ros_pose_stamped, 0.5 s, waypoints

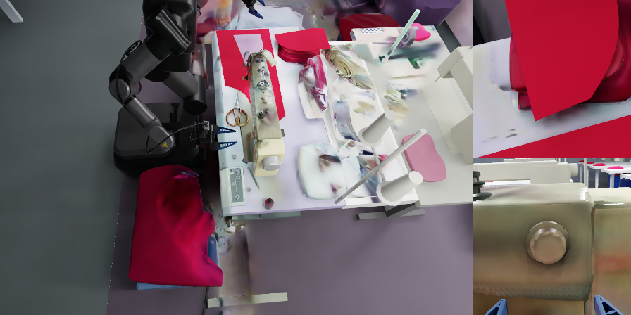R 208 -483 191, 100 -1 -1, -1 -100 0, 51. L 431 325 201, 76 -20 -62, -25 -97 -1, 101. Camera 163 -1063 1175, 5 44 -90, 100 -8 1
right_pose: {position: {x: 0.2075, y: -0.4830, z: 0.1909}, orientation: {x: 0.710, y: -0.002, z: 0.705, w: 0.006}}
right_gripper: {position: 0.0513}
left_pose: {position: {x: 0.4307, y: 0.3247, z: 0.2006}, orientation: {x: 0.892, y: -0.116, z: 0.434, w: 0.053}}
left_gripper: {position: 0.1010}

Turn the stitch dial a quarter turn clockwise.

right_pose: {position: {x: 0.2773, y: -0.4830, z: 0.2002}, orientation: {x: 0.707, y: 0.001, z: 0.707, w: 0.002}}
right_gripper: {position: 0.0503}
